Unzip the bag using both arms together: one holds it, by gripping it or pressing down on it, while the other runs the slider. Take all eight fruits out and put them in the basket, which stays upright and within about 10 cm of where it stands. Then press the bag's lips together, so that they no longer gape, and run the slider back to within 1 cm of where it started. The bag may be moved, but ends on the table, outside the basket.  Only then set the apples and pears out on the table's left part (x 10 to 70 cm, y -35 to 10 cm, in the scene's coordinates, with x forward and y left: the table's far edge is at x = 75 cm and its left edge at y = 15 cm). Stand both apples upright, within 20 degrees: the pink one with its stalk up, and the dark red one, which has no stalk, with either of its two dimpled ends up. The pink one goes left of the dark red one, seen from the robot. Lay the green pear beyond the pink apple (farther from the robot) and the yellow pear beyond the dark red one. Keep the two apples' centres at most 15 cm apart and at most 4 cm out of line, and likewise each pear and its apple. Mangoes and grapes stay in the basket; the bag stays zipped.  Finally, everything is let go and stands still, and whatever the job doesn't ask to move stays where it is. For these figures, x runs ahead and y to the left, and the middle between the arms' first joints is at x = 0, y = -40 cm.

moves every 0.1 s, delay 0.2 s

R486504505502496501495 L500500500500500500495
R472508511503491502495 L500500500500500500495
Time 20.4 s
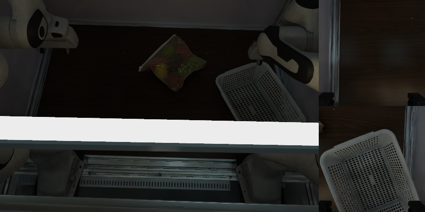C563 R606711402501600499600499501078e604625288 L407708410503600503600497497078e402626293

R448515519506484503494 L500500500500500500494
R430522525507479505494 L500500500500500500494
R420528529507476506494 L507505503500507500495
R417531531506475506494 L513509507500515500494
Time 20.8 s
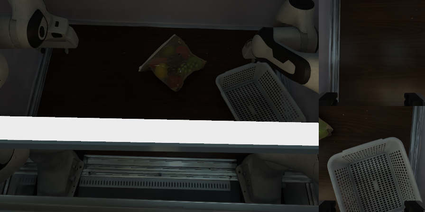C563 R595712407500600506599500513060e605624291 L407708410503600503600497497060e402626293

R417531533506474506494 L526518513501527499494
R417530536506474505494 L535526518501537499494
R416529538506474505494 L541533521500543498494
R415530539506474505494 L543537522500545498494
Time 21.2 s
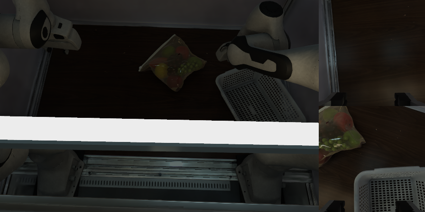C563 R571719415492598516592501538053e606620305 L413710412503600504597498476056e400624297

R414531540506474506494 L543537523500546497494
R414532540506474506494 L543536525500547497494
R420534539506475505494 L543534526499547497494
R425537538506476505494 L543534527499547498496
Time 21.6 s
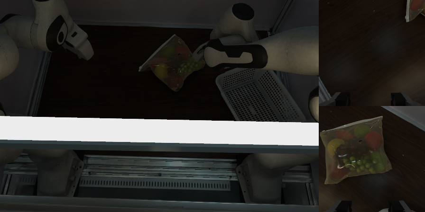C563 R547725424482596521579501562032e600619324 L425720416506600503575497434030e398621309

R440541533504484504494 L544534528500546498494
R453544529502491502494 L544535528500546498500
R466548525500496501494 L544536528500546498500
R473550522500497501494 L544536528500547498494
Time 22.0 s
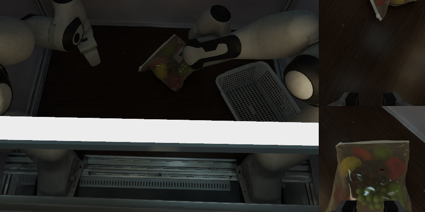C563 R529734433475594523566499575019e591623341 L438728422508600500536497407033e401619324

R479546519500498500495 L544537528500547498495
R483541516500498500494 L544537529500547498500
R487533512 L543538529500546498500
R490527510501498500495 L543538529501546499500
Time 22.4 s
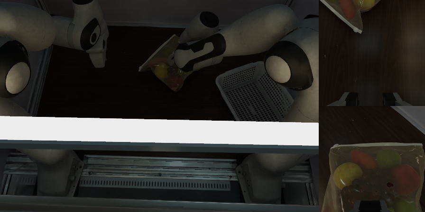C563 R524746437474594522565500576008e585628353 L450736427509600497489498401026e408620338

R493523507501498500495 L543544530501542499500
R494521506 L544550530500538499500
R494516505 L542560532500526499500
R494512504501499500496 L540568534499517499500
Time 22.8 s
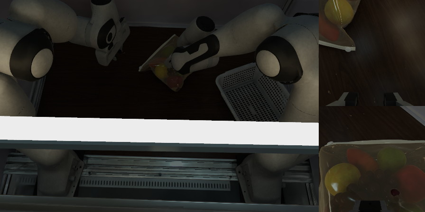C563 R523752438474594522565500576002e583631358 L461746433507600494447499415026e418625352

R494508504 L532563530499509499500
R495506504 L526555526499506499500e519537551
R495506503 L517536518500503498500e509526535
R495506503 L510520513
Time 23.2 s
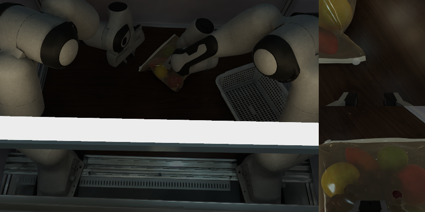C563 R523754439474594522565500576000e582632360 L471762440506600492436498423026e426633366

R496506503500499500507 L503509510
R497506502 L501504507
R498506501 L501503505
R499505500 L501504503
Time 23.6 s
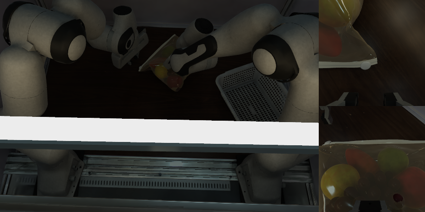C563 R522754440474594522565500576000e582633360 L473766443508599492436499423026e428637371

R501504499 L501505502
R501503498 L500505502
R502503498 L500504501
R502503498 L500502501
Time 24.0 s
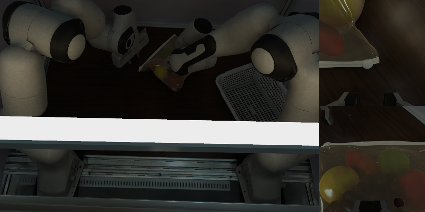C563 R521755440474594522564500576000e581633361 L473767443508599493435499424026e428637372

R502503498
R501503498
R502503498
R502503498
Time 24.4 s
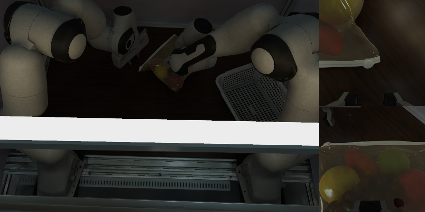C563 R521755440474594522564500576000e581633361 L473768444508599493435500424026e428638373

R502503498
R502503498
R501505498 L505501497
R502507498 L510502495
R501507498 L513503493
R502507498 L514504493
R502507498 L512511494e501506508
R502507498 L509518496e500510512
R502507498 L505520498
